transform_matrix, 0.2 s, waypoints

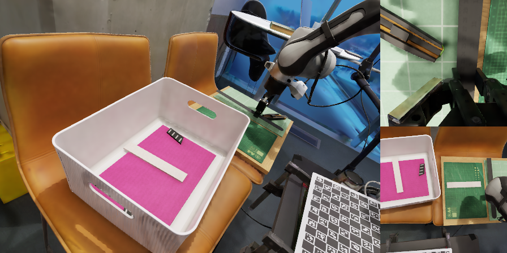R 543 -365 53, 1 1 -100, -2 100 1, 26. Camera 455 442 440, 33 -73 -60, -77 -57 27
matrix: -1.000 -0.021 0.011 0.543 -0.020 1.000 0.007 -0.365 -0.011 0.006 -1.000 0.053; gripper: 0.026

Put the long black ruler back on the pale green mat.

matrix: -1.000 -0.019 -0.005 0.537 -0.019 1.000 0.020 -0.371 0.005 0.020 -1.000 0.049; gripper: 0.000
